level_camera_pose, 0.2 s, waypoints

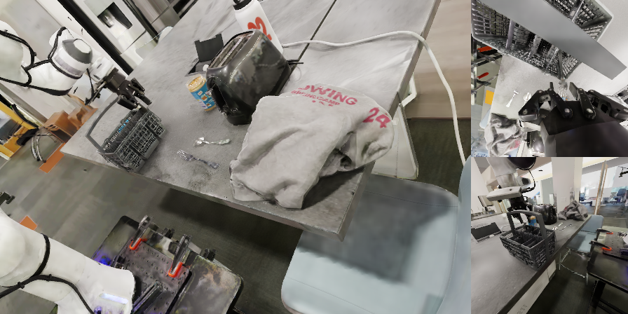R -610 372 918, 18 98 -5, 9 3 100, 47. Camera 509, -36 60 72, 86 52 0
R348593479518598495509503600047

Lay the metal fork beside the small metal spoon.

R349594481521598498508501600048
